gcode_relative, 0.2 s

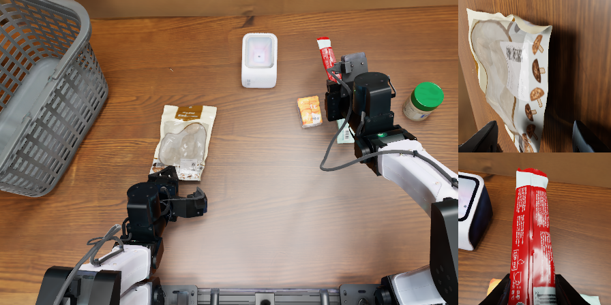R 455 -163 147, 83 15 -54, 18 -98 0, 30. L 273 218 40, 79 -11 -61, -60 9 -79, 51. Camera 24 34 915, 34 5 -94, 0 -100 -5

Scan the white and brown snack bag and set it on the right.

T1 G91 G1 X-6.5 Y-13.8 Z-1.8 A-0.2 B0.5 C-1.3 S25.2
T2 G91 G1 X1.6 Y0.3 Z-0.6 A0.0 B-0.6 C-0.3 S51.3
